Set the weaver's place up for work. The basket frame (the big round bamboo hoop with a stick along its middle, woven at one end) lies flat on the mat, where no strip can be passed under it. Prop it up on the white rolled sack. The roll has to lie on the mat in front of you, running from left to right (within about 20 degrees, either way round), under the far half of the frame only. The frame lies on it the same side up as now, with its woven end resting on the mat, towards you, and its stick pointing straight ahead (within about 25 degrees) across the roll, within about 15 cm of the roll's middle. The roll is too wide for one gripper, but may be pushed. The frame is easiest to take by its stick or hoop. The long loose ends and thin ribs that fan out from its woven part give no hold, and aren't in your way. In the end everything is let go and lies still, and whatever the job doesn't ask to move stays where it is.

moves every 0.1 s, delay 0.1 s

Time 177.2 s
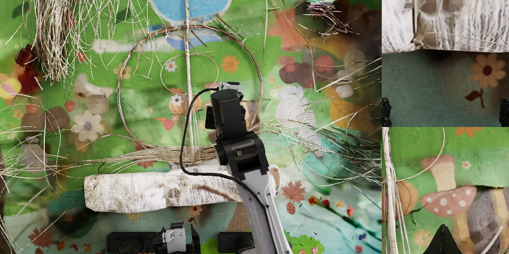C591 R521645265503589545600499495000 L487657162495594533599501510094

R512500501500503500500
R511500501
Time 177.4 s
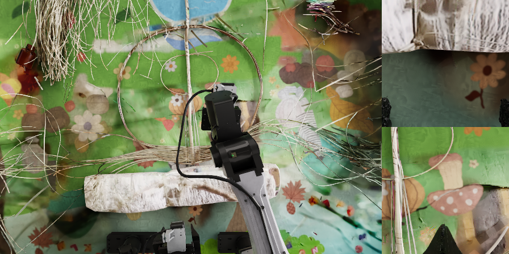C591 R520645265502589545600500496000 L487657162495594533599501510094

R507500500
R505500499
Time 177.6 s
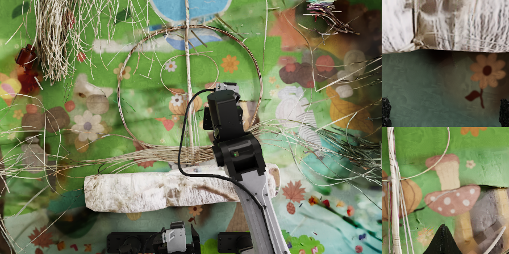C591 R521645265503589545600500495000 L487657162495594533599501510094

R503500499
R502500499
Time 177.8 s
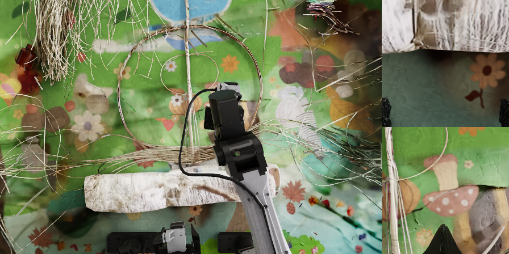C591 R522645265503590544600499494000 L487657162496594533599501510094

R501498500
R501498500
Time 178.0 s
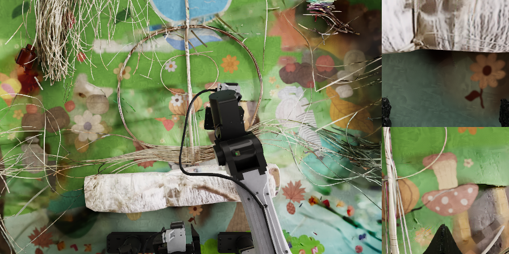C591 R522645265503590544600499494000 L487657162496594533599501510094

R501498500
R501498500
R500496501
